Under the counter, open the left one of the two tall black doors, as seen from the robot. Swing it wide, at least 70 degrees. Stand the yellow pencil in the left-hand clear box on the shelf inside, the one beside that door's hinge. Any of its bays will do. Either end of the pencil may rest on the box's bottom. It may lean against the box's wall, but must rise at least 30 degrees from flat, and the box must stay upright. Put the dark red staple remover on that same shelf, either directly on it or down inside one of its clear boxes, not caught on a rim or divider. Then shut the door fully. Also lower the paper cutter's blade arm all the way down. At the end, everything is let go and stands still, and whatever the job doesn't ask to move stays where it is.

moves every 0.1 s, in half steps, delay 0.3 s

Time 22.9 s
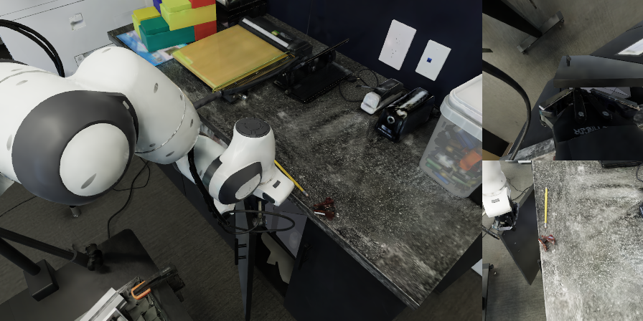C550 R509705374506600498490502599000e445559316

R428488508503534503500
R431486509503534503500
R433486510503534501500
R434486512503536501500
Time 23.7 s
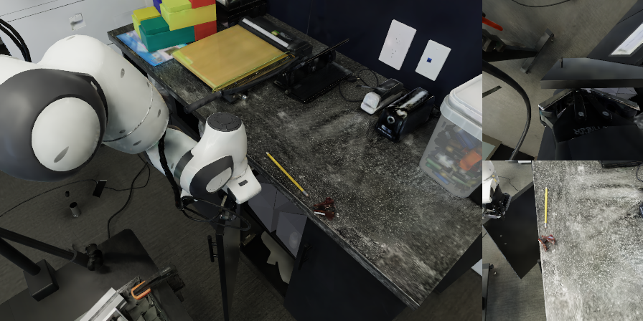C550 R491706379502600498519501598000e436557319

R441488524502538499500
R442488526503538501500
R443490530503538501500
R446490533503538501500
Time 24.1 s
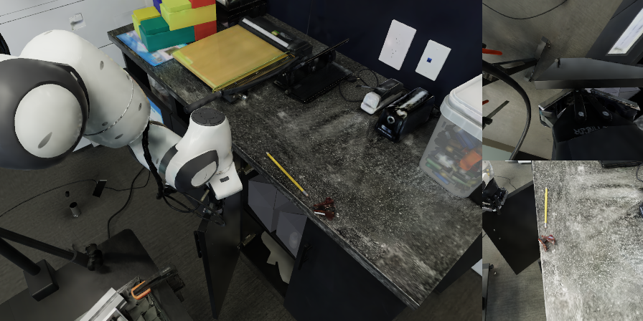C550 R482706383502600498534501594000e431557321

R450492538503540501500
R455492545503540501500
R458494552503540501500
R462498557502540499500
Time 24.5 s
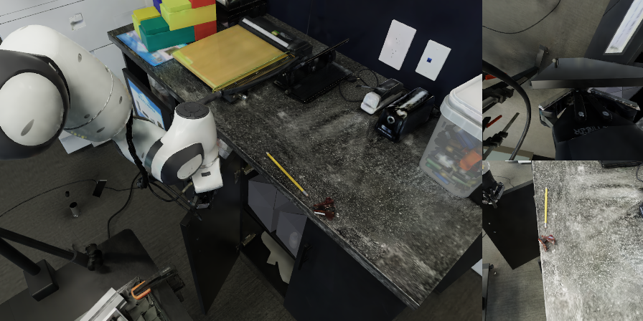C550 R474705387502600498550501587000e425557323

R464502558502540499500
R465506560502542499500
R465506560502542499500
R464506563502542499500
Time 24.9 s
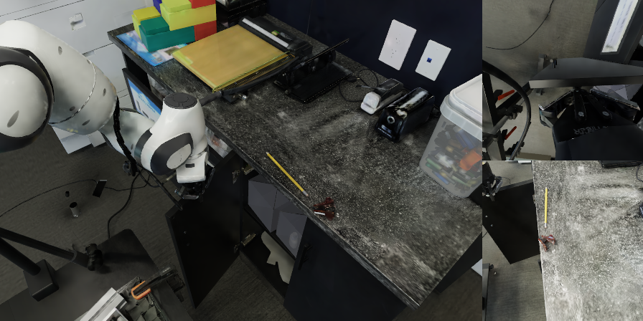C550 R468704393502600498565501576000e420557324

R465506560502540499500
R466506558504538500500
R478506545504528500500
R490506531504518500500
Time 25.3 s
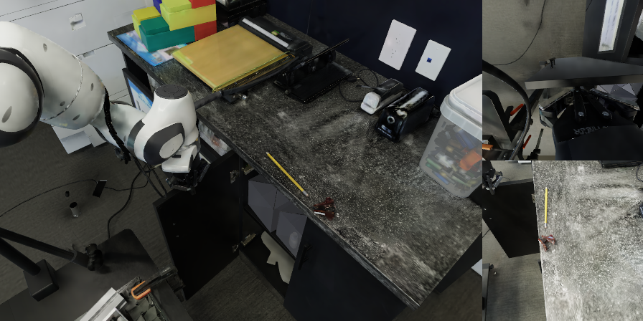C550 R462704399501600497578501562000e415560326

R499504520503510501500
R502504512502508499500
R502504510
R502504510
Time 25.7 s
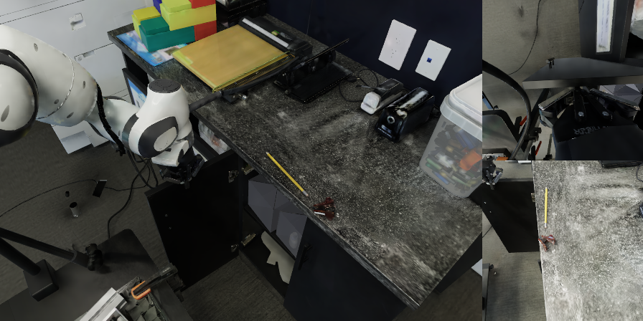C550 R458704404501600497585500553000e413562328

R499504509
R498502507
R498502505
hold
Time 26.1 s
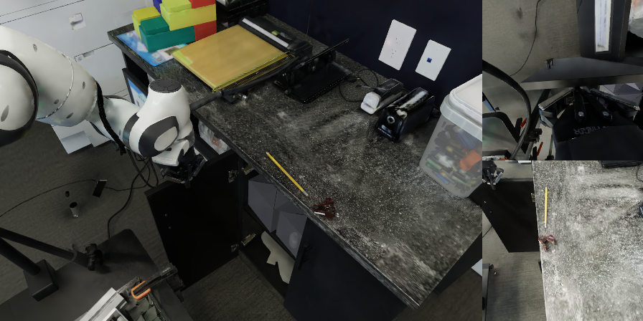C550 R459704405501600498586500550000e412563328

hold
hold
hold
hold
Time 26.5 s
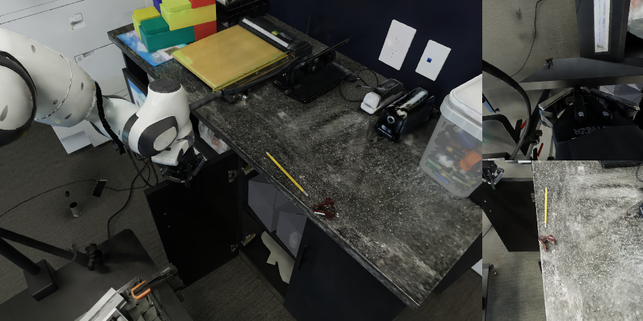C550 R458705406502600498587499550000e411564329

R508476488501496502500
R515454477501492502500
R529412457501484502500
R534376436499476503500
R556356417497466503540
R572350407497462503540
R597372406497458503540
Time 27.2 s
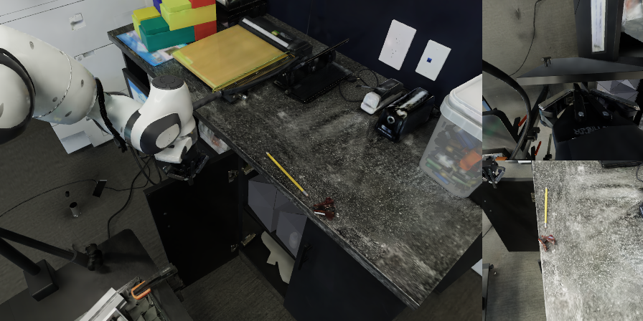C550 R462700405503600499586498551000e412561327

R618396411498456505540
R633418416497454503540
R642430423499452503536
R647442430498452501528
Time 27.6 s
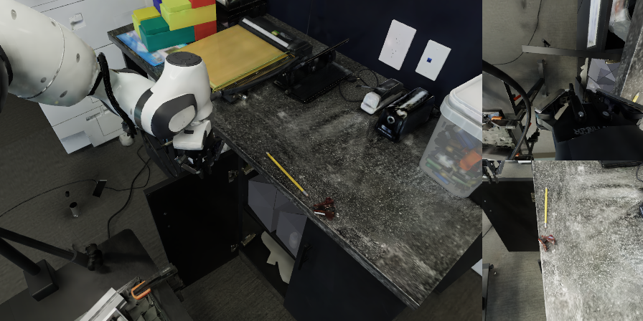C550 R476681397503600499577499564024e416549319

R648448440498450501519
R652460445498450501510
R654470450499448503500
R660488453499448503500
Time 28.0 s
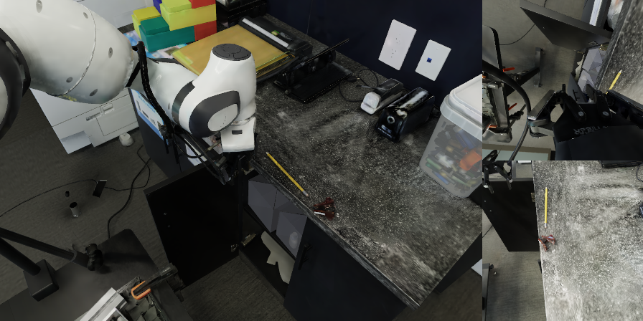C550 R499671386502600500563499577059e427544313

R667504454498448501500
R664516458496450501500
R659522462496452500500
R633522473496458500500
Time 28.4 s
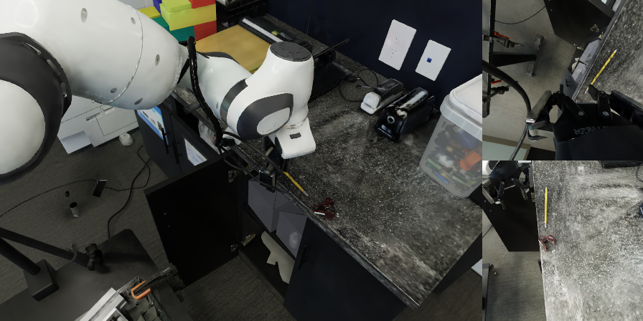C550 R522665378501600501545499589065e438546310

R609518482497464499500
R568514494497474499500
R539508500497482499500
R518502504497488499500
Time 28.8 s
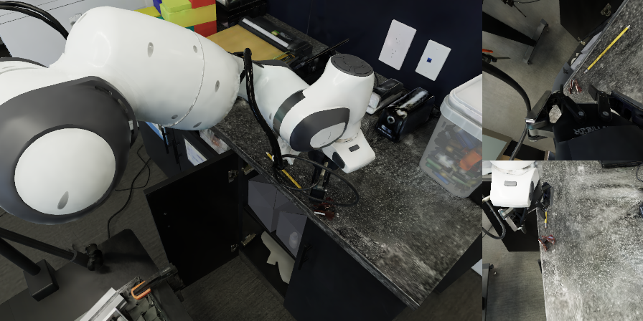C550 R544667371500600501527499596065e450554309

R510500503497490499500
R507498497497490499500
R508498493497492499500
R508500493497494499500
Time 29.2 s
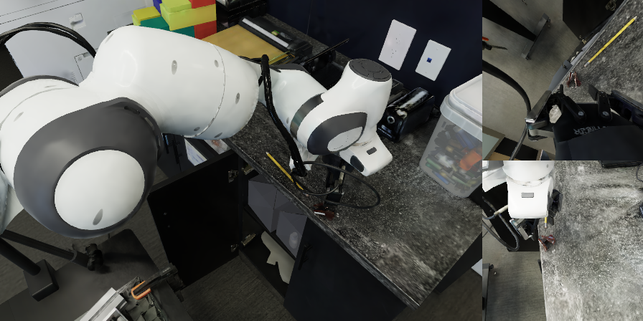C550 R549668371500600501522499598065e455559309

R506500493
R503500497
hold
hold
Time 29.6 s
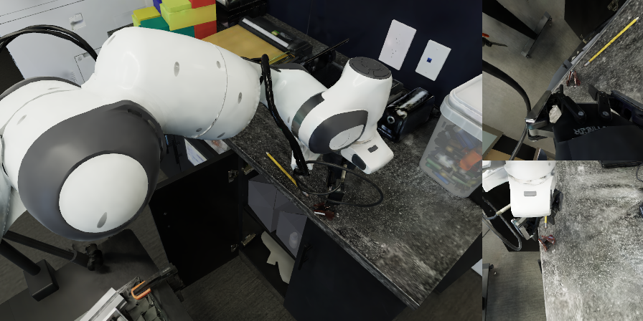C550 R550668371500600500519500598065e455560309

hold
hold
hold
hold
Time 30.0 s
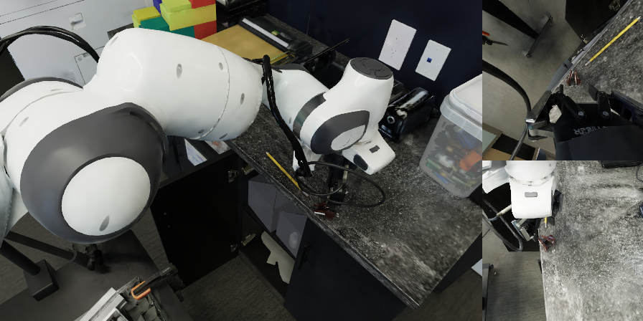C550 R551668370500600500518500598065e456560309

R503516503500494500500
R507532506500490500500
R509548507500488500500
R511556507500490500500
R513558506502494499500
R515556507
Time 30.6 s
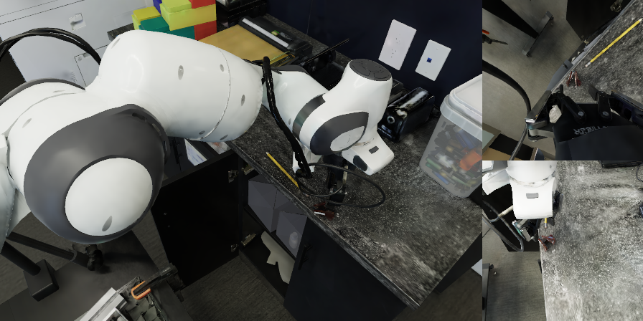C550 R550670371500600499515501599065e456561309

R514550510503498497500
R514546510505498496500
R512532510505498496500
R512518510505500496500
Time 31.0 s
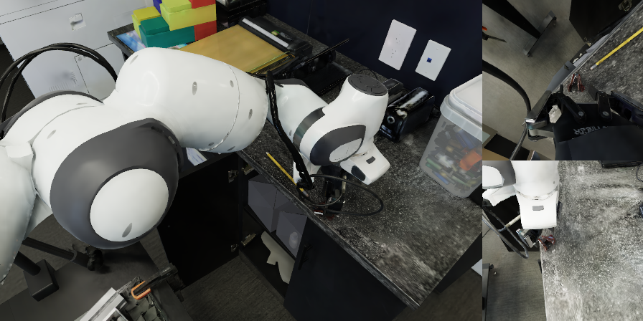C550 R550678370498600498512502599065e459566310

R512508510505500496500
R512502510505500496500
R510500509505500496460
R510502509505500496460
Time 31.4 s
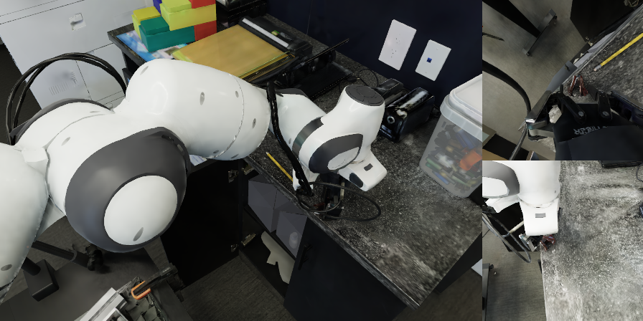C550 R550683370498600497511503599065e460569311

R507502506505500496460
R504504505504500499460
R499504503502500499460
R496506500503500501466
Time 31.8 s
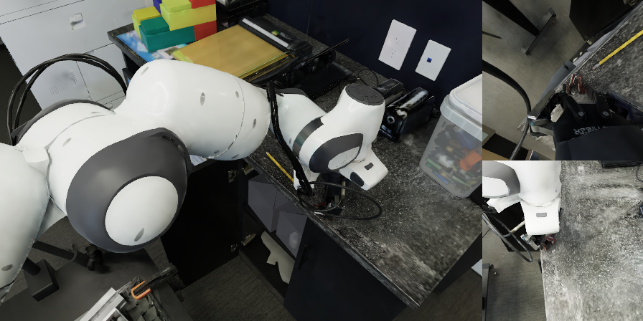C550 R551683371500600498511502599048e460569311

R494506500501500502470
R494506500501502502470
R494506500501502502470
R494506500
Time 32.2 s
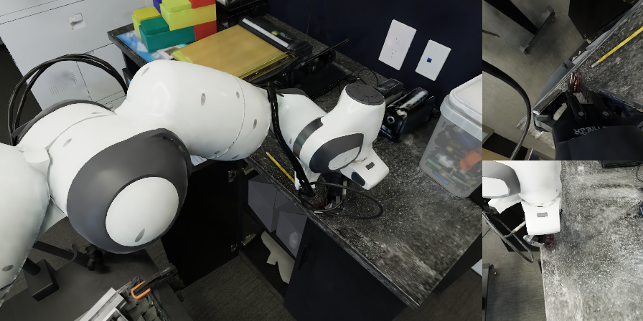C550 R552682371501600499511501599030e460569311

R494506500
R494506500
R494506500
R494506500
R494506500
R494506500
R494506500
R494506500
R494506500
R494506500
R494506500
R494480500502500499490
R494456500504500499490
R468434482512500493490
R462436478512500493490
R430422456520498490490
R391440438527496486490
R394456440522496490490
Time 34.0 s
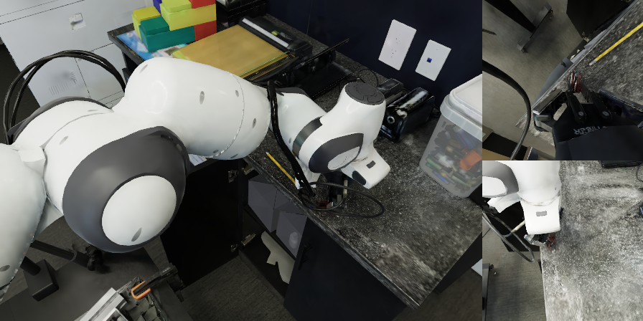C550 R553680372503600502511497599029e459566310

R360476418525496486490
R351516441528494483490
R344550460533494479490
R362582497528494479490
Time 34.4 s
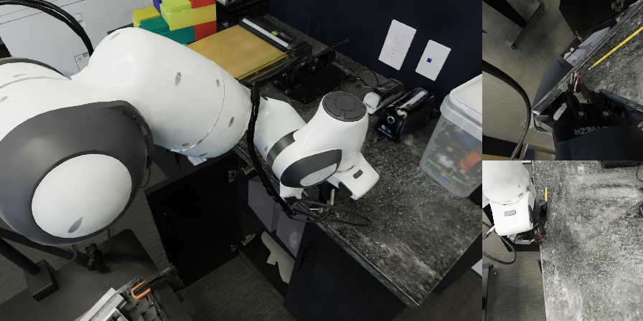C550 R546675368511598515509484598029e453552305

R393600523521496481490
R425612550517496483490
R447624569520498484490
R461636583520500486490
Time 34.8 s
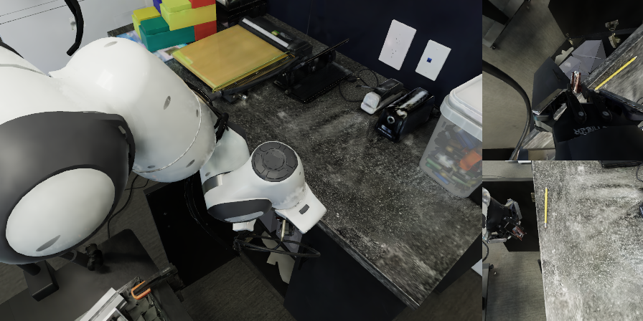C550 R525685367520593531504467594030e453547299

R472642596522500485490
R493636607523498483490
R507626615523498483490
R524610621523500483490e508678550
